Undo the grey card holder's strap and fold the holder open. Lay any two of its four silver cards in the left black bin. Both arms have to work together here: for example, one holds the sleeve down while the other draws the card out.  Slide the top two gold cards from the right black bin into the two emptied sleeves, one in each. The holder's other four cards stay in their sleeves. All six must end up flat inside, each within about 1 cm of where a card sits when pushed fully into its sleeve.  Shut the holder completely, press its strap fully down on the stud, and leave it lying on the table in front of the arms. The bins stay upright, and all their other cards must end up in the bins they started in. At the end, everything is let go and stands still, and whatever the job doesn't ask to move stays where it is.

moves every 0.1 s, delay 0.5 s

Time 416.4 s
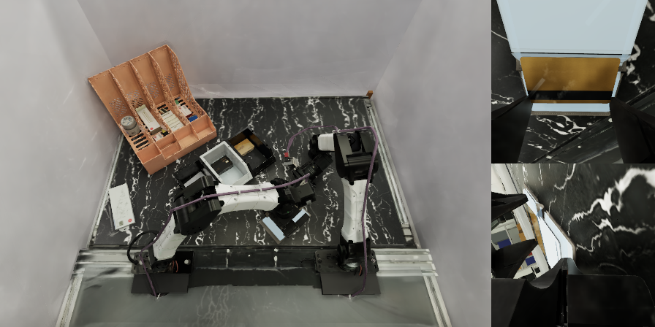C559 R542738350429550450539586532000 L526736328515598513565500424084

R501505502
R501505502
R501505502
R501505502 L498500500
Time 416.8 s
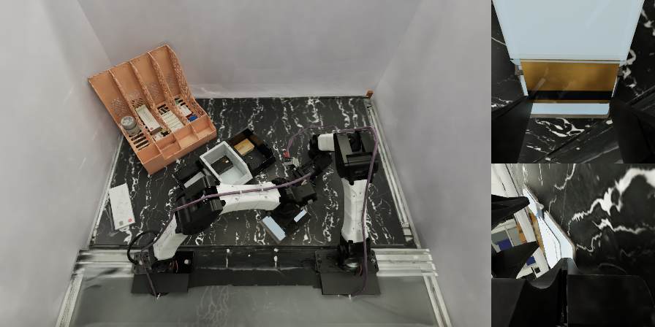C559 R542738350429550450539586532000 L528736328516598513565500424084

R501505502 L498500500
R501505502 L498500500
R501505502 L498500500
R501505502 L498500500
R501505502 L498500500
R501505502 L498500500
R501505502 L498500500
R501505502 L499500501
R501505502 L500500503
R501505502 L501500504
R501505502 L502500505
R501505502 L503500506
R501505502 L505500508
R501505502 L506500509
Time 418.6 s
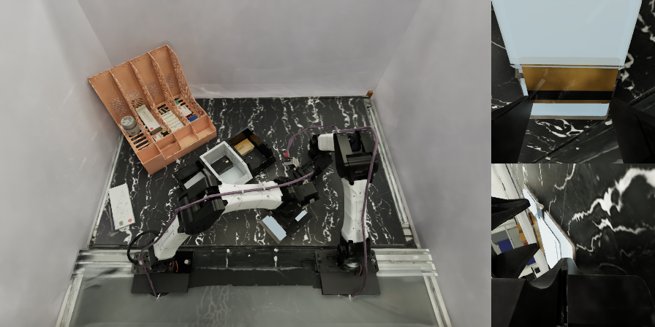C559 R542738350429550450539586532000 L529736329515598513565500424084

R501505502 L501499503
R501505502 L501499503
R501505502 L501499503
R501505502 L502499502
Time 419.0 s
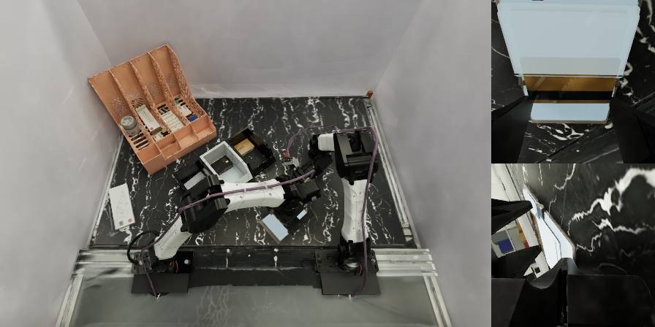C559 R542738350429550450539586532000 L530736330515598513565500424084

R501505502 L502499501
R501505502 L502499500
R501505502
R501505502
R501505502
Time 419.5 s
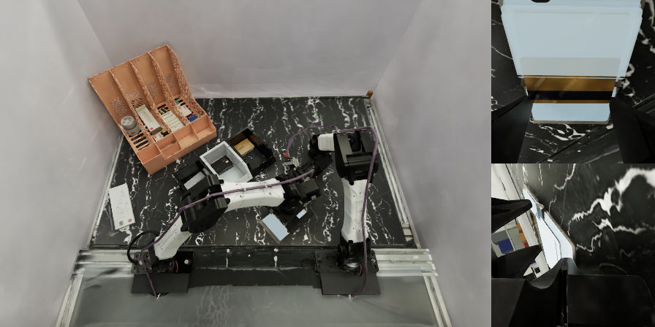C559 R542738350429550450539586532000 L530736331515598513565500424084

R501505502
R501505502
R501505502
R501505502
R501505502
R501505502 L504499503
R501505502 L507499505
R501505502 L510499507
R501505502 L509500507
R501505502 L504501505
R501505502 L501501504
R501505502 L500500503
R501505502 L501500504
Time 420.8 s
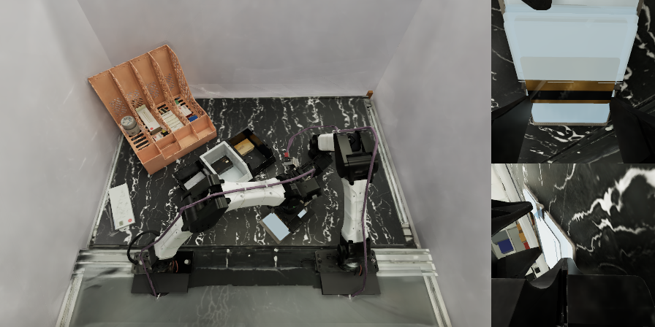C559 R542738350429550450539586532000 L533736332516598514565500424085

R501505502 L502500504
R501505502 L503500505
R501505502 L503501505
R501505502 L502500504
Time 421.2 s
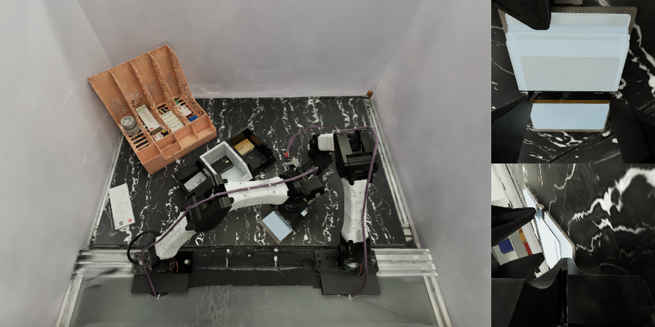C559 R542738350429550450539586532000 L534736333516598514565500424085

R501505502 L502500504
R501505502 L502500504
R501505502 L502500504
R501505502 L501500504
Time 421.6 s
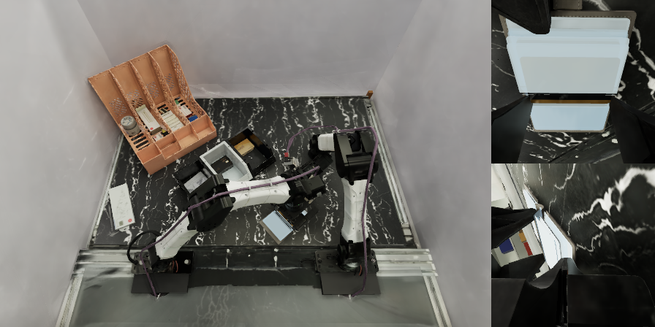C559 R542738350429550450539586532000 L535736334515598513565500424085

R501505502 L501500504
R501505502 L501500503
R501505502 L501500503
R501505502 L501500503
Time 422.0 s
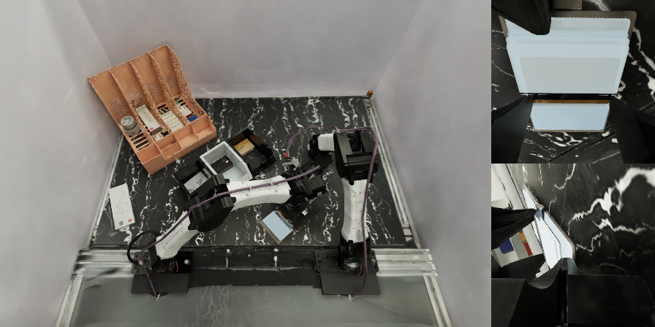C559 R542738350429550450539586532000 L535736334515598513565500424085

R501505502 L501500503
R501505502 L501500503
R501505502 L501500502
R501505502 L501500502
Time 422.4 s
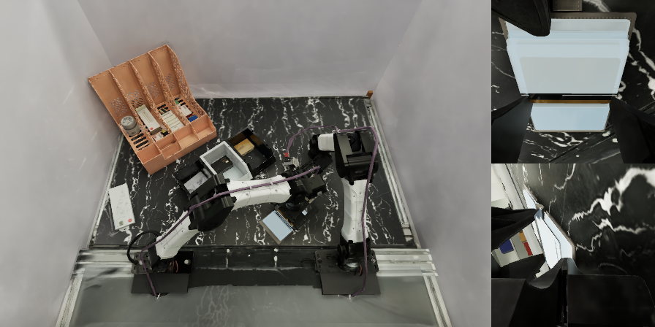C559 R542738350429550450539586532000 L535736334515598512565500424085

R501505502 L501500502
R501505502 L501500502
R501505502 L501500502
R501505502 L501500502
R501505502 L501500502
R501505502 L501500502
R501505502
R501505502
R501505502
R501505502
R501505502 L500499501500500500514
R501505502 L500499501500500500508
R501505502 L500499500500500500507
R501505502 L499501496
R501505502 L498502494
R501505502 L497503493
R501505502 L495502491501501498500
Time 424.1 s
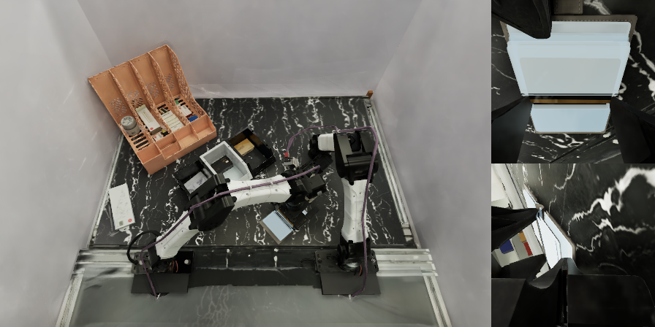C559 R542738350429550450539586532000 L535736336516598513565500424091

R501505502 L493501489503501495500
R501505502 L493501489503501495500
R501505502 L491500490504500495500
R501505502 L490498488505500495500
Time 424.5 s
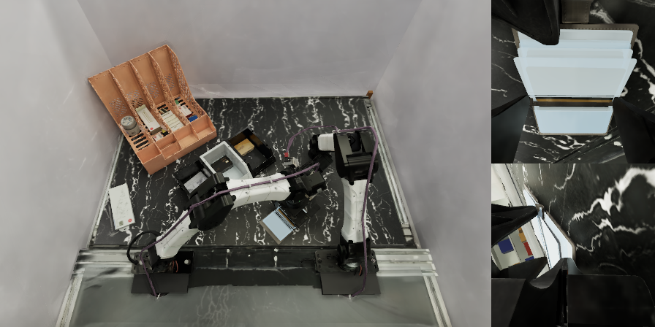C559 R542738350429550450539586532000 L536736336516598514565500424092

R501505502 L490498488504500496500
R501505502 L492498489502500498469
R501505502 L496495491500500499469
R501505502 L495496492499500500477
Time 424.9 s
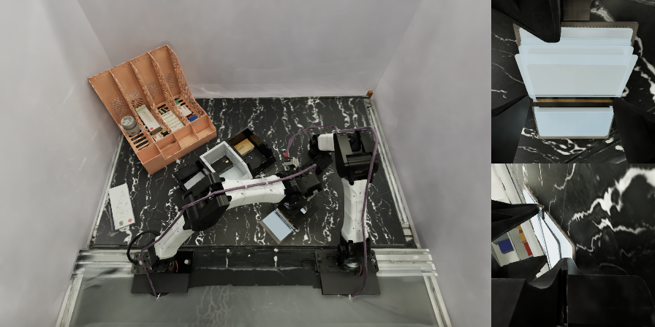C559 R542738350429550450539586532000 L535736336522596517565499424092

R501505502 L492496491
R501505502 L492496491
R501505502 L492496492
R501505502 L495496494
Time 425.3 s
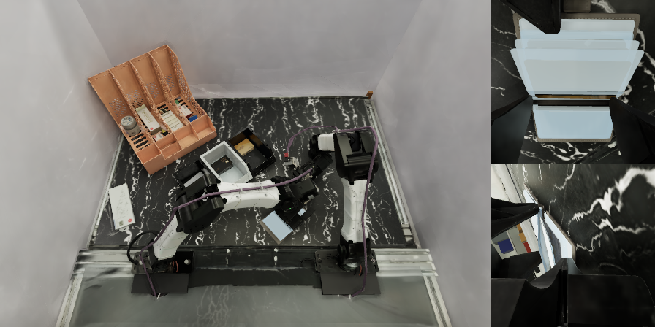C559 R542738350429550450539586532000 L535736335526594522565499424062

R501505502 L496496495
R501505502 L497497495
R501505502 L497499495
R501505502 L498500496
